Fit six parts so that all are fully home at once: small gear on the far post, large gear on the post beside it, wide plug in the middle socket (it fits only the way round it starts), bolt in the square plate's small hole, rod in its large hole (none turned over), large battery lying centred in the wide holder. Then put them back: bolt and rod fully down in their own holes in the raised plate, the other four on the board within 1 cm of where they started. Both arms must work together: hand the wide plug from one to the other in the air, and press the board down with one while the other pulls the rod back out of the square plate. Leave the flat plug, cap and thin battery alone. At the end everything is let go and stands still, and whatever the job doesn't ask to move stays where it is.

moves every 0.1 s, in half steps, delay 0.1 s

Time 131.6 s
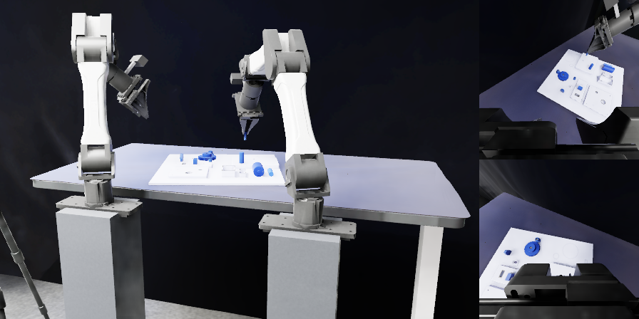C513 R504557606482573566597501526009 L426543605567565536549498413073

R441498420483482492491
R442494421485482492491
R443492419485482492491
R442492421485482492491
R445492421485482492491
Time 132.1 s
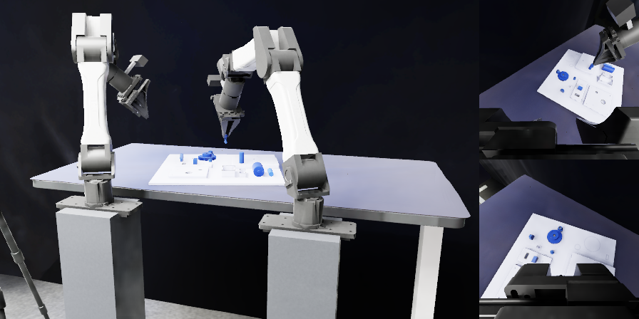C513 R488558594476579556592500539009 L426543605567565536549498413073

R445492424485482492491
R444488425487482494491
R451484437491484495491
R459502447493488496491
R469520456493490496491
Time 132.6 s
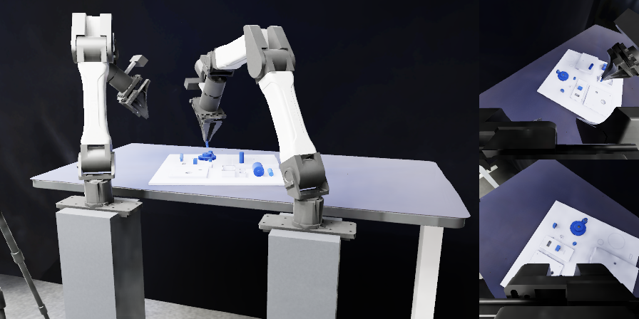C513 R475559582472584546586500551009 L426543605567565536549498413073

R486520468494496497491
R497536476494498497491
R505546483
R505542488
R501536493
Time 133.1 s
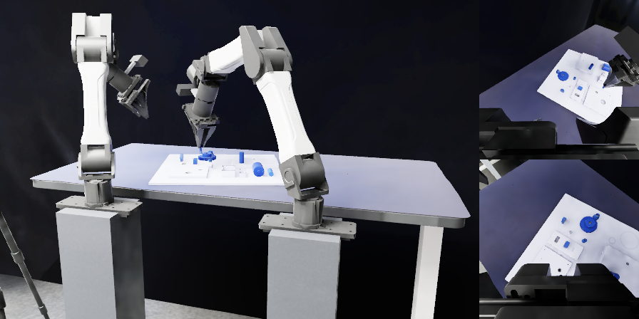C513 R473565578472586543584500554009 L426543605567565536549498413073

R499528499
R499526499
R498528496
R500528494
R501530493
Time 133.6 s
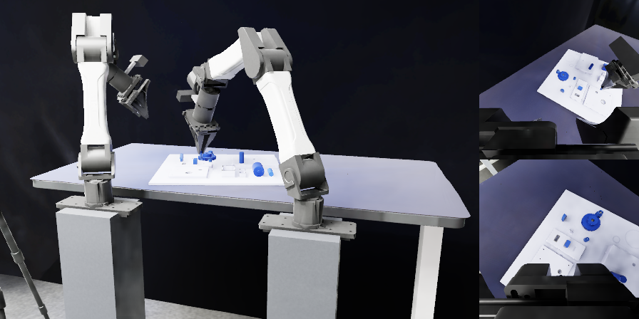C513 R473567578472585544584500554009 L426543605567565536549498413073

R500534492
R501532490
R501526490
R502524491
R504522490
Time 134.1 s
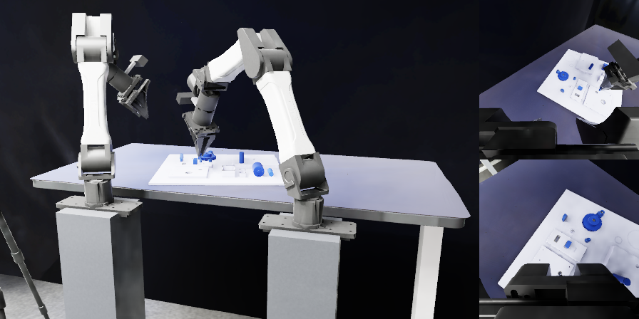C513 R472569579471584545584500554009 L426543605567565536549498413073

R505524488
R505524488494502497491
R504520490
R500510494
R501508496
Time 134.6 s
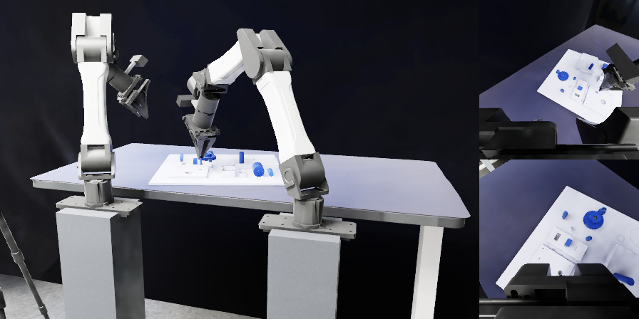C513 R473571578471585544584501554009 L426543605567565536549498413073

R503508497
R503506497
R501504499
hold
hold
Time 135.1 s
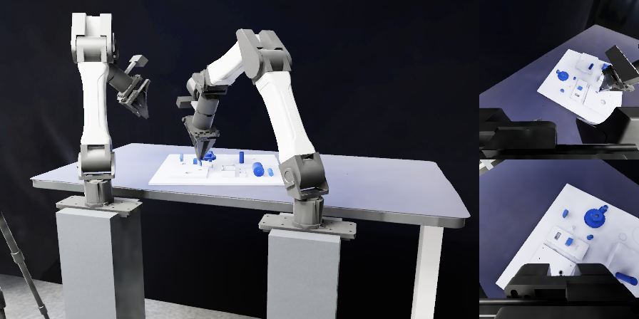C513 R473572577472586543585501553009 L426543605567565536549498413073

hold
R501504501
R501506501
R502510504
R502512504
R500512506
R502512507
R500510508
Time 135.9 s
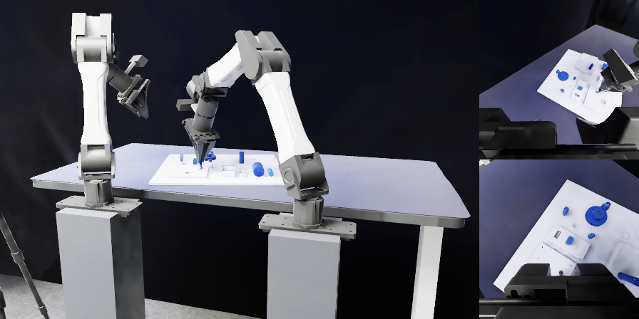C513 R473574577473586542585501553009 L426543605567565536549498413073

R500508508
R500506508
R502504507
R502504507
R500504508
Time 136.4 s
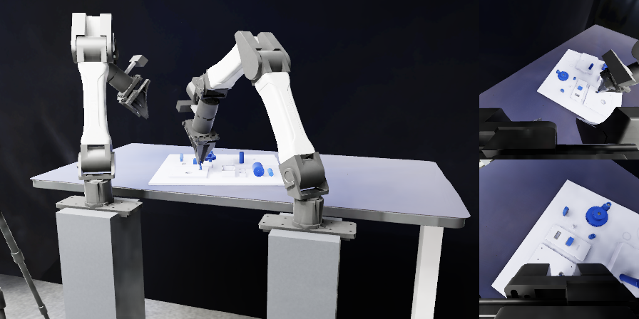C513 R473575577472586543585501553009 L426543605567565536549498413073

R499506510
R496504510
R496504510
R496504513
R496504510
R499504507
R499500504
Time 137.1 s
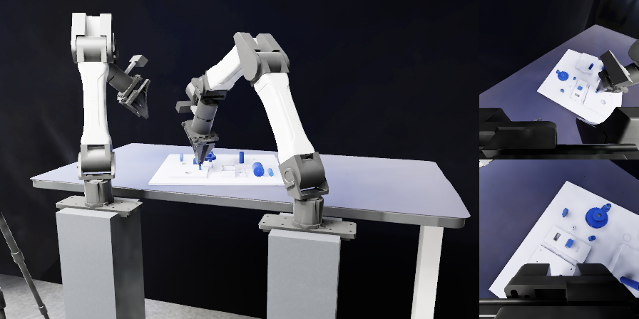C513 R472576579472586544585501553009 L426543605567565536549498413073

R499498504
R499496504
R499496504
R497498503
R496496502
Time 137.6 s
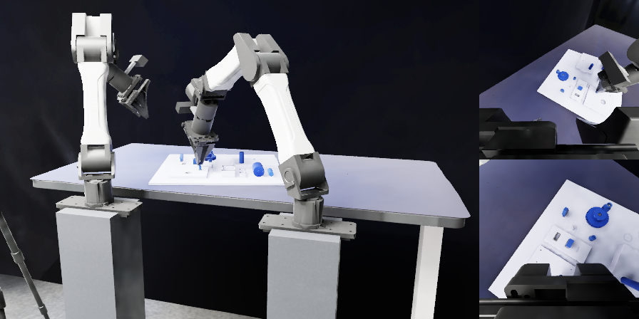C513 R472576579473586543585501553009 L426543605567565536549498413073

R497496503
R497498503
R497496503
R496498502
R497498503
R497498503
R497498503
R496498502
R496498502
R497496503
R499498501
R499498501
R497498500
R499498501
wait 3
R497498500504502501491
R499498499507502504491
R500500500509502505491
R503500500512502508491
R503500500512502508491
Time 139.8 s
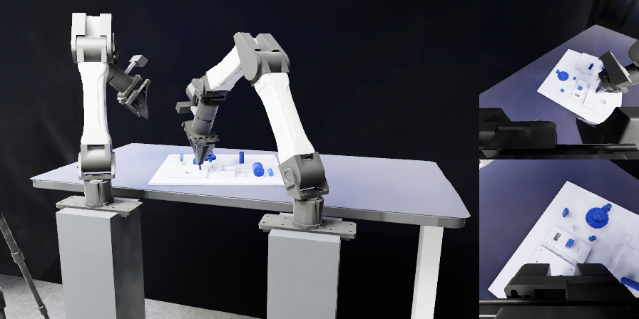C513 R472576579471584545585500553009 L426543605567565536549498413073

R503500500512502508491
R503500497512502508491
R503500497512502508491
R503500497512502508491
R503500497510502507491
